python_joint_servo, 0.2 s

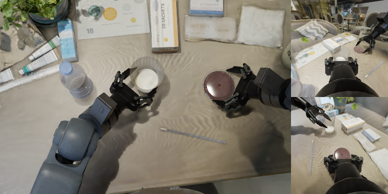R joints -56 23 -5 108 30 -27 -29, 377 -211 5, 29 50 -82, 86 -50 0, 97. L joints 75 -69 -11 -119 0 40 24, 403 1 60, 58 -58 -57, -71 -71 0, 76. Camera 157 20 1107, 18 -1 -98, -7 -100 0
right.servo_j([-0.980, 0.400, -0.095, 1.880, 0.530, -0.475, -0.512])
right.gripper.move(0.097)
left.servo_j([1.301, -1.213, -0.191, -2.076, -0.002, 0.691, 0.419])
left.gripper.move(0.076)

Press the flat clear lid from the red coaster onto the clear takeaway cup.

right.servo_j([-0.958, 0.363, -0.074, 1.929, 0.557, -0.508, -0.538])
right.gripper.move(0.093)
left.gripper.move(0.073)
